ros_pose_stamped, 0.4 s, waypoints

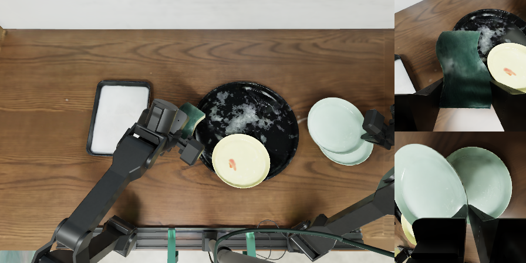R 297 -467 93, 19 39 -90, -37 -82 -44, 1. L 288 92 156, 47 -33 -82, -58 -81 -1, 56. Camera 31 39 910, 32 1 -95, 1 -100 0
right_pose: {position: {x: 0.2967, y: -0.4668, z: 0.0928}, orientation: {x: -0.952, y: 0.208, z: -0.050, w: 0.218}}
right_gripper: {position: 0.0013}
left_pose: {position: {x: 0.2879, y: 0.0923, z: 0.1564}, orientation: {x: 0.908, y: -0.292, z: 0.286, w: 0.087}}
left_gripper: {position: 0.0559}

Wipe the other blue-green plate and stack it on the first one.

right_pose: {position: {x: 0.2937, y: -0.4774, z: 0.0920}, orientation: {x: -0.949, y: 0.223, z: -0.053, w: 0.218}}
right_gripper: {position: 0.0000}
left_pose: {position: {x: 0.2878, y: 0.0923, z: 0.1561}, orientation: {x: 0.908, y: -0.292, z: 0.286, w: 0.087}}
left_gripper: {position: 0.0522}
